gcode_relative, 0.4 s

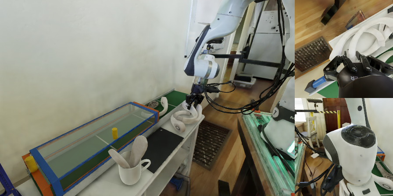R 348 -323 56, 14 12 -98, 71 68 19, 43. Camera 318 571 514, 33 -85 -42, -93 -36 0

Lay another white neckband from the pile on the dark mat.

G91 G1 X-0.2 Y1.3 Z-0.4 A0.3 B0.0 C-0.2 S0.0
